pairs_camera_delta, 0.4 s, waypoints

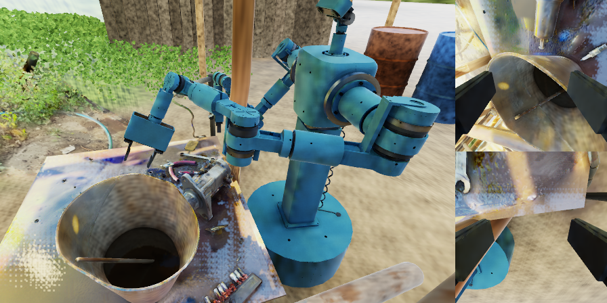R -55 -144 1455, -1 82 57, -12 -57 81, 72. L -312 30 857, -45 85 26, 86 33 40, 72. Camera 835, 0 -83 -56

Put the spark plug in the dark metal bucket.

R: position x=+0 y=+0 z=+0 | L: position x=+24 y=+47 z=+55 rotation rx=-9.4 ry=+20.6 rz=+1.1 grip=+1
